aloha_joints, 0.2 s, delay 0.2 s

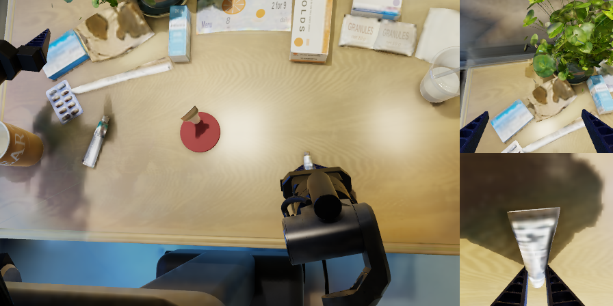R joints 23 -22 11 -122 -12 61 96, 232 -254 13, 34 3 -94, -11 99 -1, 20. L joints -8 9 8 -138 14 84 93, 436 229 264, 80 -10 -59, -13 -99 -1, 103. Camera 154 -207 846, 13 13 -98, 1 -99 -13
[-0.132, 0.153, 0.138, -2.406, 0.240, 1.467, 1.616, 1.00, 0.410, -0.380, 0.191, -2.124, -0.212, 1.060, 1.682, 0.19]

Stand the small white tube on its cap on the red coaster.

[-0.132, 0.153, 0.138, -2.406, 0.240, 1.467, 1.616, 1.00, 0.429, -0.415, 0.175, -2.255, -0.239, 1.156, 1.684, 0.15]
